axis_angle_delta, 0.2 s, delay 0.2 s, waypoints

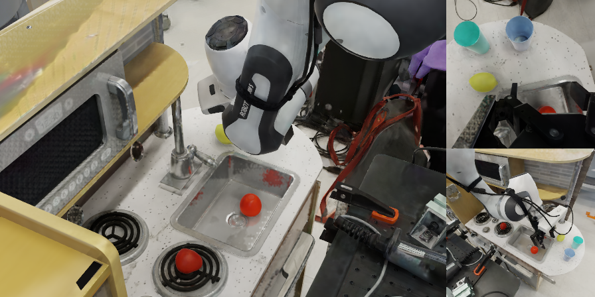R 577 -272 92, -2 -46 -89, -99 15 -6, 76. Camera 212 517 816, 38 -65 -66, -86 -51 0

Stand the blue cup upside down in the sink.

position: 0.2 -3.9 2.2; rotation: -0.69 0.10 0.72 23.6; gripper: 7.6
